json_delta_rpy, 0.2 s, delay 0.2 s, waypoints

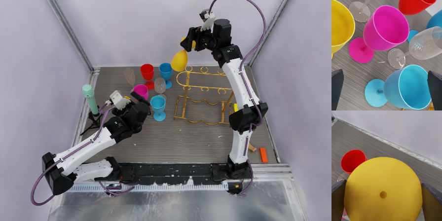R 529 -88 408, 77 60 -22, 56 -80 -22, 75. L 278 176 264, 91 26 -33, 40 -77 50, 86. Camera -162 11 973, 49 2 -87, -1 -100 -3

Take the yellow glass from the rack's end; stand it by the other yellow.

{"right": {"position": {"x": -19.7, "y": 0.0, "z": 43.6}, "rotation": {"roll": 20.1, "pitch": 7.2, "yaw": -5.2}, "grip": 0.71}, "left": {"position": {"x": -6.7, "y": -32.1, "z": 49.4}, "rotation": {"roll": -18.3, "pitch": -4.8, "yaw": -5.7}, "grip": 1.00}}
